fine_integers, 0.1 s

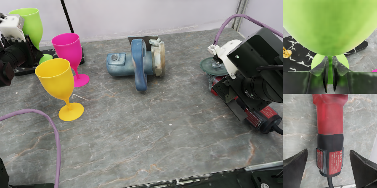R 197 -257 88, 73 -13 -67, 30 -82 49, 80. L 473 366 98, 98 -17 -14, -17 -98 -3, 8. Camera -144 24 441, 73 -2 -68, -6 -100 -4
19653,-25684,8823,24931,6831,10392,7977,47342,36631,9767,22927,-2253,19936,807

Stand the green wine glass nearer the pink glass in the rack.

19643,-25663,8807,24946,6843,10389,8010,51955,37694,10073,23299,-43,21142,0
